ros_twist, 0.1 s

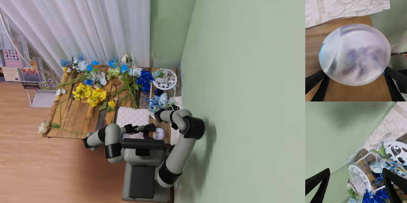R 313 -172 321, 56 -53 -64, -33 56 -76, 89. L 237 -55 25, -11 -79 -61, -99 14 0, 89. Camera -160 -37 1362, 46 1 -89, 6 -100 2

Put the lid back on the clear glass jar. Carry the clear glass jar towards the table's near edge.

right_twist: {linear: {x: 0.000, y: 0.000, z: 0.000}, angular: {x: 0.00, y: 0.00, z: 0.00}}
right_gripper: {position: 0.090}
left_twist: {linear: {x: -0.002, y: 0.098, z: 0.074}, angular: {x: 0.03, y: 0.07, z: 0.03}}
left_gripper: {position: 0.090}
